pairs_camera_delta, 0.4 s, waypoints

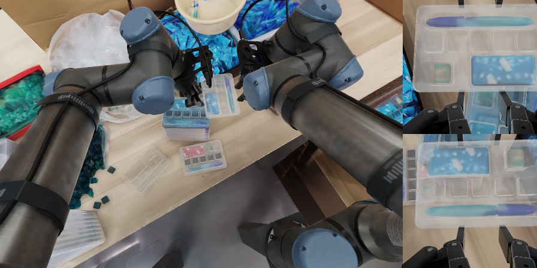R 120 -130 683, -38 38 84, -13 -92 36, 40. L -6 -113 680, 37 29 88, 13 92 -36, 40. Camera 760, 0 -36 -93

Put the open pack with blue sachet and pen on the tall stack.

R: position x=-33 y=-8 z=+3 rotation rx=-0.1 ry=-7.0 rz=-17.3 grip=-1 | L: position x=-20 y=+28 z=-11 rotation rx=+0.6 ry=-4.9 rz=-18.1 grip=+1
